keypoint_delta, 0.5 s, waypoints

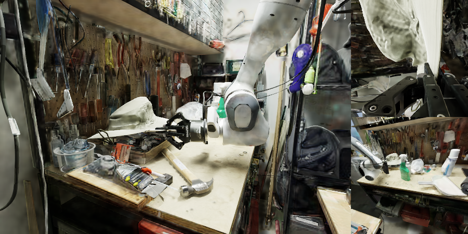R -58 165 636, -97 3 25, 0 99 -12, 8. Camera 268, 0 18 98, 100 1 0

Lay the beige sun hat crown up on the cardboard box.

R498501496500510500500495502
